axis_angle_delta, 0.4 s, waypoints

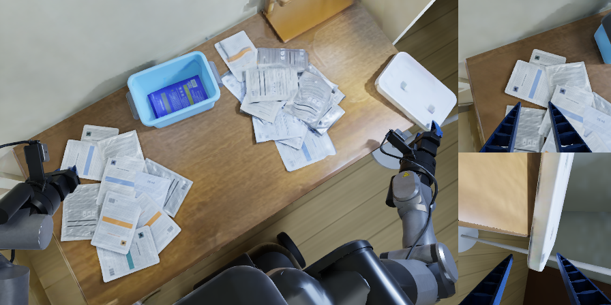R 106 -788 8, 41 -80 -44, 19 -40 90, 62. L 532 201 159, 54 -20 -82, -34 -94 0, 39. Camera 191 -97 1009, 18 -11 -98, -53 -85 0

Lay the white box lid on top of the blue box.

right position: 1.3 -1.8 0.5; rotation: -0.97 0.10 -0.23 0.4; gripper: 0.6
left position: 0.0 0.0 0.0; rotation: 0.80 -0.33 -0.50 0.1; gripper: 4.0
